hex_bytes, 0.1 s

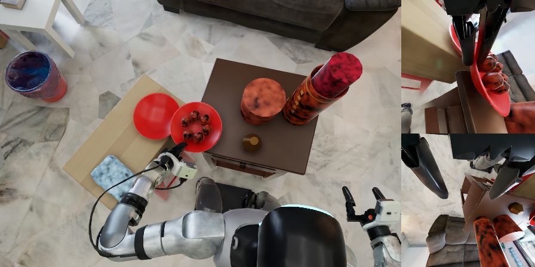R 439 727 31, 0 43 90, -100 -1 0, 78. L -63 807 176, 38 69 62, 37 -73 58, 7. Camera 1609, -1 96 26, 100 1 0

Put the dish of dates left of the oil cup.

8008008008008008000007E780180B8007E5822FFF
